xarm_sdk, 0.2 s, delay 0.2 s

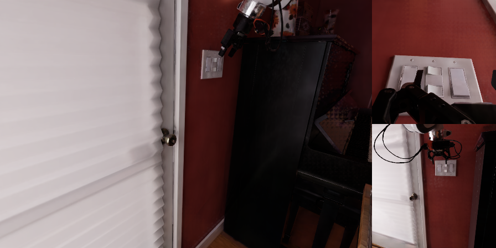R 648 -190 421, 48 5 -88, -10 99 1, 88. Camera 160 588 410, 63 -71 -31, -74 -68 3
arm.set_servo_cartesian([648.2, -189.6, 421.1, 179.6, 28.6, -174.3])
arm.set_gripper_position(850)

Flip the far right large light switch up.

arm.set_servo_cartesian([655.1, -191.8, 426.8, 180.0, 29.8, -173.5])
